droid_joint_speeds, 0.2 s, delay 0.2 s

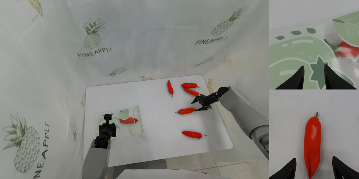R joints -21 -36 32 46 12 34 74, 497 -369 79, -14 60 -79, 97 23 1, 55. L joints -28 5 -3 -98 2 30 0, 372 212 82, 63 -4 -77, -8 -100 0, 31. Torso joints -65. Base. Camera 162 58 964, 47 0 -88, 0 -100 0

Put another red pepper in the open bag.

[-0.05, 0.20, 0.12, -0.37, 0.15, 0.17, -0.16, 0.32, 0.00, 0.00, 0.00, 0.01, 0.00, -0.01, 0.00, 0.66, 0.000, 0.000, 0.000, 0.00]
